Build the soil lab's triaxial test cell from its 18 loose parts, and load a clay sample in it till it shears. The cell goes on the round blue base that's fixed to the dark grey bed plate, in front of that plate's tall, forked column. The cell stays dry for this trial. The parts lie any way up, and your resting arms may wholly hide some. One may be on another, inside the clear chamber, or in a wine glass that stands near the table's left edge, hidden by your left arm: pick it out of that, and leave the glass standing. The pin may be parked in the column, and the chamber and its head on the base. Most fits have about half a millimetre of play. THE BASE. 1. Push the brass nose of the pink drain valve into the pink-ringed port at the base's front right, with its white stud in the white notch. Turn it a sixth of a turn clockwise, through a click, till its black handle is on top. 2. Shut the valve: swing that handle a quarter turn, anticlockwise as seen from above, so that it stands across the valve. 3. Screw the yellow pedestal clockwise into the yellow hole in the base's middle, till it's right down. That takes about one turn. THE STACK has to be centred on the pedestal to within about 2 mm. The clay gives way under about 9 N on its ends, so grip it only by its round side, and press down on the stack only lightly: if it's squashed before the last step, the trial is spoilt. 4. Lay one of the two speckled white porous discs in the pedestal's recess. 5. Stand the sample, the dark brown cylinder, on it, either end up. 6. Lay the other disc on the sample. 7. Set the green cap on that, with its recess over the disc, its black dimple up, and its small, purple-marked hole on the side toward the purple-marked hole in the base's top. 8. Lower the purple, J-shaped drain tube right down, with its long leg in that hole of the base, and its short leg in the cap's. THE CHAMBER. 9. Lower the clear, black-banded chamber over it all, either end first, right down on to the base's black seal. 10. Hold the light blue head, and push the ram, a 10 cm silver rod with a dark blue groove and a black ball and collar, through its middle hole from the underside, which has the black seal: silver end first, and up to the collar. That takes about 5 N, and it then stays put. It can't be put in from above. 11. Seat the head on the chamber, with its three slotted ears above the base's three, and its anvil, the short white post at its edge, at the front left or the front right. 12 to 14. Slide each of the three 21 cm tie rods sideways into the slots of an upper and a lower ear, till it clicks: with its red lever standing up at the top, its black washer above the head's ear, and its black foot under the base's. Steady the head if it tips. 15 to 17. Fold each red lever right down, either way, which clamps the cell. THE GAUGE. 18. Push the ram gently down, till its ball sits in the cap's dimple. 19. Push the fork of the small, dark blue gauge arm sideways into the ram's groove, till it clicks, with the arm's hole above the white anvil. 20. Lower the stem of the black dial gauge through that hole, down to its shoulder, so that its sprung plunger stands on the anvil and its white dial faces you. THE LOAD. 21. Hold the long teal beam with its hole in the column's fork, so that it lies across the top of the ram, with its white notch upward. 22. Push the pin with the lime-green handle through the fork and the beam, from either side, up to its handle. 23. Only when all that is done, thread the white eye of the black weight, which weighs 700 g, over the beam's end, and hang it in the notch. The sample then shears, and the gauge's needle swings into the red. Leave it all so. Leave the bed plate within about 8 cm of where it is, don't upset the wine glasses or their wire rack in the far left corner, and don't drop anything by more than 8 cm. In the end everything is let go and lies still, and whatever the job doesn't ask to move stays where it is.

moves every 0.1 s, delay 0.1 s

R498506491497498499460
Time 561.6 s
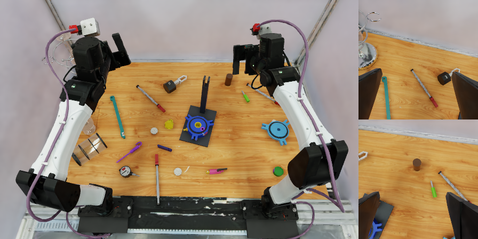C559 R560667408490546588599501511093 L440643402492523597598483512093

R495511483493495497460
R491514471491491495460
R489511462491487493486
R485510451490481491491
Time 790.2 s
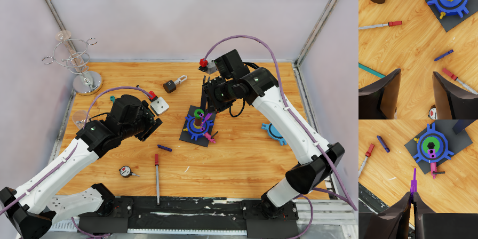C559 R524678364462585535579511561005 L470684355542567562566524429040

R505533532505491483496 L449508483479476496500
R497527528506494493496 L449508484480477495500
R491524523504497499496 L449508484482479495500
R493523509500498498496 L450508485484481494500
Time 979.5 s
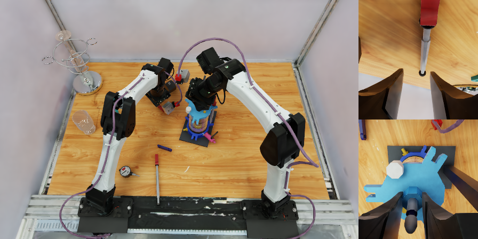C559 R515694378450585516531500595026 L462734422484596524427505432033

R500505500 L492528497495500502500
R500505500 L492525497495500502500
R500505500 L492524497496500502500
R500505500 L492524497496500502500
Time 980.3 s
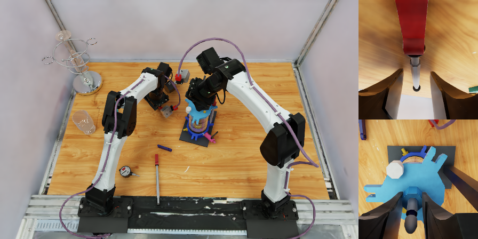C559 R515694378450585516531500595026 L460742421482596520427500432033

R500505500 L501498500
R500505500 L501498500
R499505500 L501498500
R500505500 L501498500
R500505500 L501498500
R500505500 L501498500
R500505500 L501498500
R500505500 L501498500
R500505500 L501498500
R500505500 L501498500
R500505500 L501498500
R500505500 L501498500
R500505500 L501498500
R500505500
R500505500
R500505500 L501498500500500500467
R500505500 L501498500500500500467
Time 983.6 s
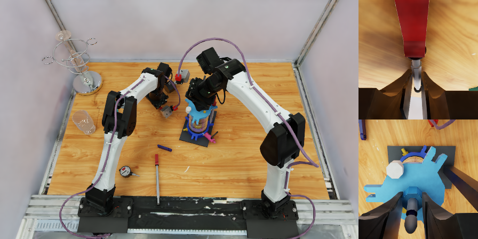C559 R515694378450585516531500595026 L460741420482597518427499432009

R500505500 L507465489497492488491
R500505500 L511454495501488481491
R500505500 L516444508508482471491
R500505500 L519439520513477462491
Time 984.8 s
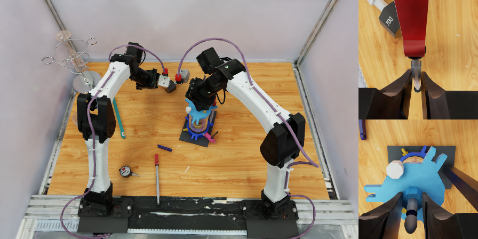C559 R515694378450585516531500595026 L470714419559578522488535407009

R500505500 L524469488481496450491
R500505500 L524472480476500451491
R500505500 L525472477473504453491
R500505500 L526478476469507455491
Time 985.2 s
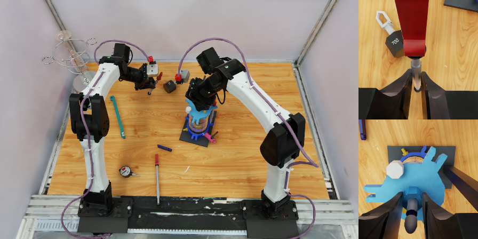C559 R515694378450585516531500595026 L474706415585550514505519402009

R500505500 L530488484475511461491
R500505500 L533493494483512467491
R500505500 L533497496490509477491
R500505500 L534496495495507484491
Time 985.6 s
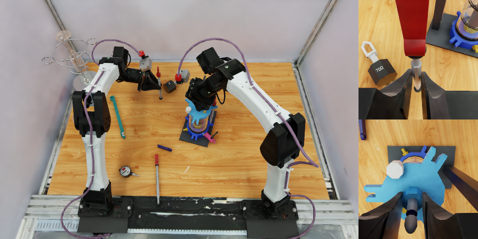C559 R515694378450585516531500595026 L480705413597525501501498400009

R500505500 L534498495499503491491
R499505500 L534503493500501496491
R500505500 L533497491502500497491
R500505500 L531487494506499497491
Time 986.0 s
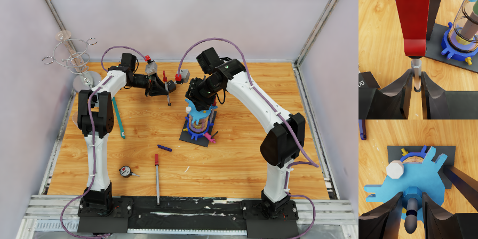C559 R515694378450585516531500595026 L489710408598521497499491400009

R500505500 L529487492507499497491
R500505500 L528492490506499497491
R500505500 L525496490504499498491
R500505500 L521499490503499498491
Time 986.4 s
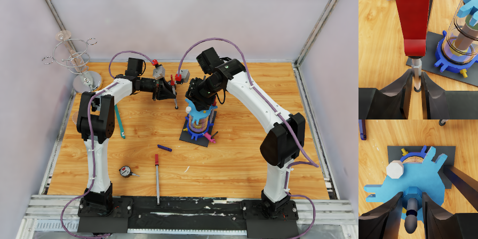C559 R515694378450585516531500595026 L496710403598519497498493400009

R500505500 L515498490501500498491
R500505500 L511497488500502498491
R500505500 L507494492
R500505500 L506492495
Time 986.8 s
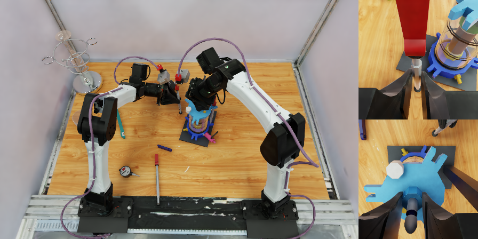C559 R515694378450585516531500595026 L499712400598519496498490401009

R500505500 L505492496
R500505500 L505491497502501499491
R500505500 L505491497502501499491
R500505500 L505492497502501499491
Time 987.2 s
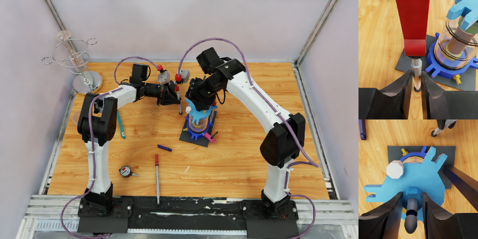C559 R515694378450585516531500595026 L499712399598519496498490401009

R500505500 L504493498
R500505500 L503496499
R500505500
R500505500
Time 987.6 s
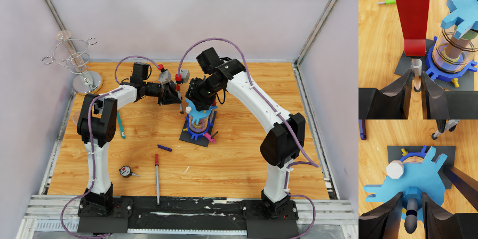C559 R515694378450585516531500595026 L500710399598518495497492400009

R500505500
R500505500
R500505500 L504504498501501499491
R500505500 L508506497
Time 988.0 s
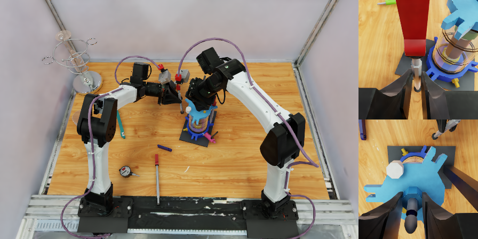C559 R515694378450585516531500595026 L500710399598518496497492400009

R500505500 L509508493
R500505500 L509507491499501499491
R500505500 L507505492
R500505500 L505501496
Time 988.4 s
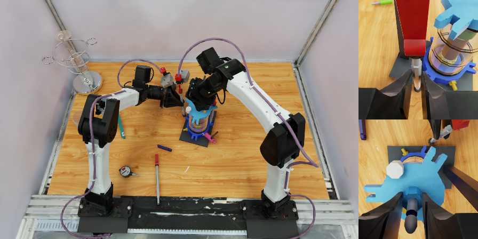C559 R515694378450585516531500595026 L503713395598517493495490401009

R500505500 L504498499
R500505500 L503496500
R500505500 L502497501
R500505500 L501498502
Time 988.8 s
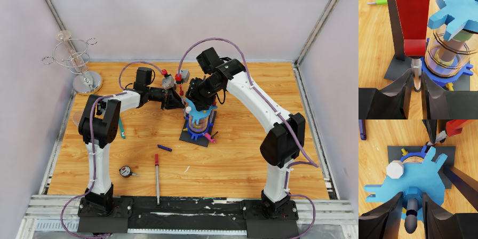C559 R515694378450585516531500595026 L504713394598516493495490401009

R500505500 L500499503
R500505500 L500499502
R500505500 L500500502
R500505500 L500500502
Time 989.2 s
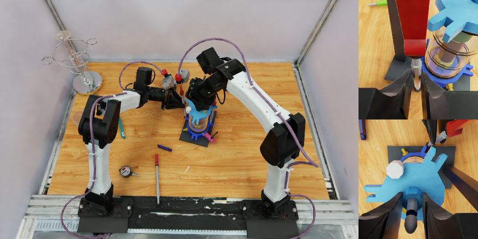C559 R515694378450585516531500595026 L504713394598516493495491401009

R500505500
R500505500
R500505500
R500505500
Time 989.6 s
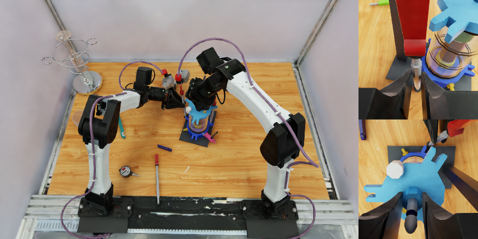C559 R515694378450585516531500595026 L504713395598517494496491400009

R500505500
R500505500 L501500499
R500505500 L502500498
R500505500 L504500496
R500505500 L505499495500502500491
R500505500 L506499495
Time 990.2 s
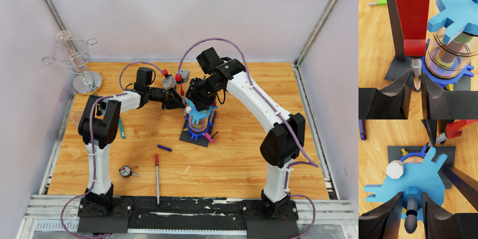C559 R515694378450585516531500595026 L505713394598517494495491401009

R500505500 L506499495
R500505500 L506499494500502500491
R500505500 L506499494
R500505500 L504497495500502500491
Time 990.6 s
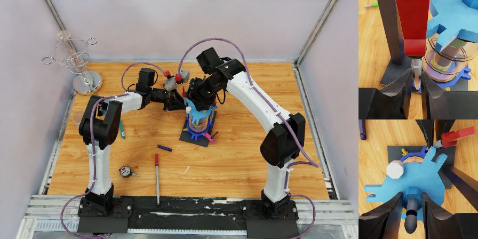C559 R515694378450585516531500595026 L507713392598517492493491401009

R500505500 L502496497
R500505500 L501494498501501500491
R500505500 L500493498
R500505500 L500494498
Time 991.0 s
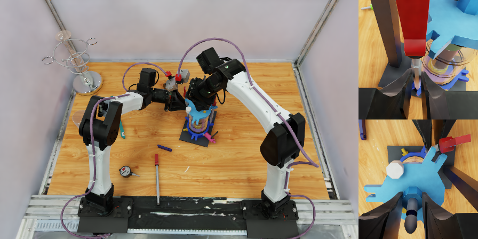C559 R515694378450585516531500595026 L508712391598517491493492401009

R500505500 L500496499
R500505500 L500496499
R500505500 L500496499
R500505500 L500495499
R500505500 L500496499
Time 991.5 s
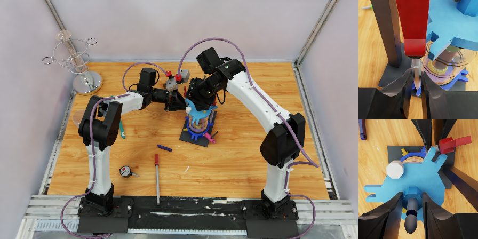C559 R515694378450585516531500595026 L508712391598518492493492401009

R500504500 L500496499
R500505500 L500496499
R500505500 L500496500
R500505500 L499496500
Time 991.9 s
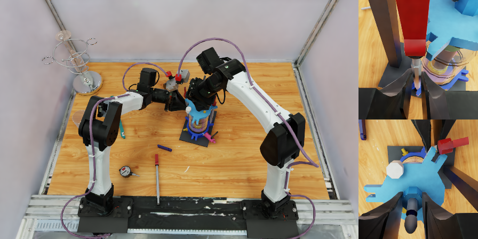C559 R515694378450585516531500595026 L508712391598518491493493401009

R500505500 L500496500
R500505500 L500496500
R500505500 L500496500
R500505500 L501497499500500501491
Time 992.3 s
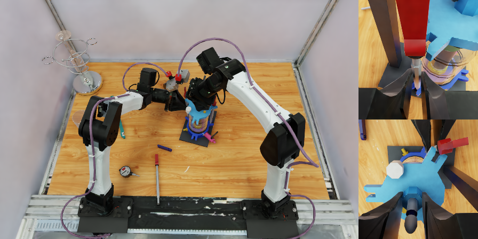C559 R515694378450585516531500595026 L508712391598518491493493401009

R500505500 L501498498500499503491
R500505500 L502498497502499504491
R500505500 L502499497504499505491
R500505500 L502499496505499505491
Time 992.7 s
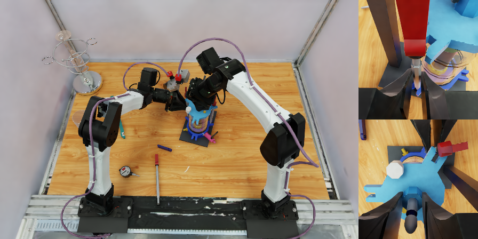C559 R515694378450585516531500595026 L508711390597521492493494400009

R500505500 L502500496505499505491
R500505500 L503500496505499505491
R500505500 L504500496505499505491
R500505500 L504498496504500504491
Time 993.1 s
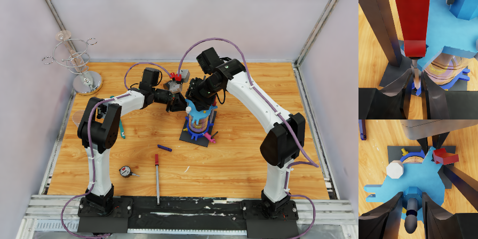C559 R515694378450585516531500595026 L509711389596526493494498400009

R500505500 L505497495504501502491
R499505500 L504497496503501501491
R499505500 L503497497
R500505500 L503497498
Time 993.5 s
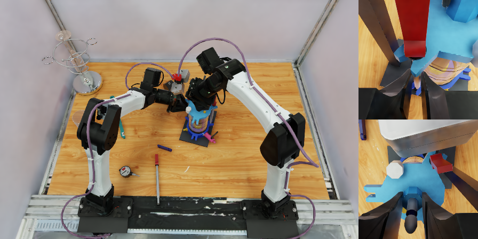C559 R515694378450585516531500595026 L510712389596528494494501400009

R500505500 L503497497
R500505500 L503497497
R500505500 L503497497
R499505500 L503497498
R499505500 L503497498
R500505500 L503497498
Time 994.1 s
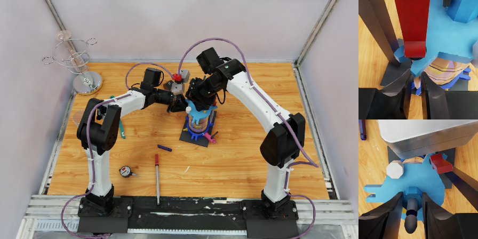C559 R515694378450585516531500595026 L510712389596528495494501400009

R500505500 L503497498
R500505500 L501499499501500500514
R500505500 L500502500500500500512
R500505500 L500502500500500500511
